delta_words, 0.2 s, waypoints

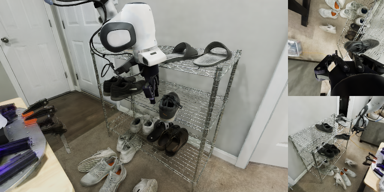R 37 292 526, 17 98 5, 33 -11 94, 49. Camera 316, -1 47 88, 100 3 0

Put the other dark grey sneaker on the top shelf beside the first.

R right 12 down 15 away 8 tipaway 1 ccw 1 close 1
